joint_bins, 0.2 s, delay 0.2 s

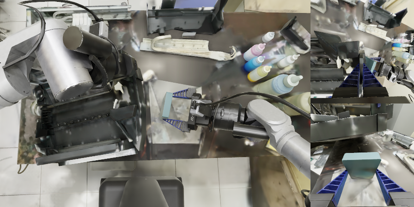R joints -33 -55 65 -73 18 -45 -38, 335 -99 72, 18 92 -34, 98 -19 0, 80. L joints -65 48 -50 -104 70 75 14, 414 30 212, 23 -35 -91, 14 -91 39, 9. Camera 227 0 846, 15 -7 -99, -1 -100 7

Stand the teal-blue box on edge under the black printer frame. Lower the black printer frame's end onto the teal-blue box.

125 130 130 133 129 123 128 153 128 128 128 128 128 128 128 0
